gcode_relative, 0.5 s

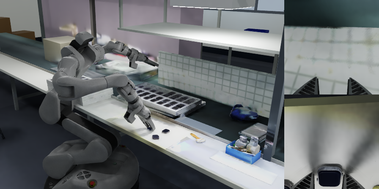R 474 -83 19, 27 47 -84, -87 49 0, 42. L 298 560 228, 67 58 -46, -72 67 -20, 43. Camera 974 -1606 810, -32 88 -34, 94 34 0

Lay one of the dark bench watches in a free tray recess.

T1 G91 G1 X-0.9 Y1.0 Z1.6 A0.1 B0.1 C0.0 S26.2
T2 G91 G1 X0.0 Y0.0 Z0.0 A0.0 B0.0 C0.0 S43.2
